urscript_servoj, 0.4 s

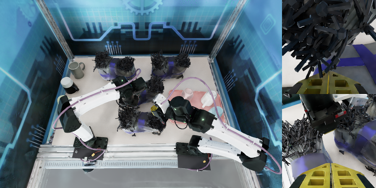R joints 63 47 49 -33 0 0, 133 -49 255, 39 76 -52, 89 -46 -1, 0. L joints -54 89 83 -77 -7 -49, 188 77 178, 18 -2 -98, -9 -100 0, 0. Camera -197 -9 963, 50 3 -86, 7 -100 0
servoj([1.0981, 0.8144, 0.8538, -0.5802, -0.0027, 0.0006]) # right
rq_move(255) # right
servoj([-0.9444, 1.5560, 1.4484, -1.3380, -0.1231, -0.8632]) # left
rq_move(255) # left

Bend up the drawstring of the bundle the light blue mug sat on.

servoj([-0.9739, 1.4824, 1.3656, -1.3699, -0.0999, -0.9610]) # left
